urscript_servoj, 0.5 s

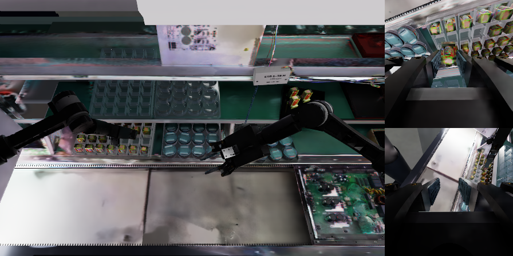R joints -4 29 -101 122 63 -84, 376 -110 289, -3 65 -76, 90 34 26, 38. L joints 8 54 -86 114 -63 -41, 565 193 169, 46 -10 -88, 24 97 1, 30. Camera 58 -63 1016, 53 0 -85, 0 -100 0
servoj([-0.0745, 0.5131, -1.7698, 2.1306, 1.1023, -1.4685]) # right
rq_move(141) # right
servoj([0.1322, 0.9386, -1.5081, 1.9971, -1.1055, -0.7208]) # left
rq_move(163) # left

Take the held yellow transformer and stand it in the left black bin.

rq_move(134) # right
servoj([-0.0957, 1.2033, -1.7878, 1.9065, -1.0913, -0.4172]) # left
rq_move(169) # left
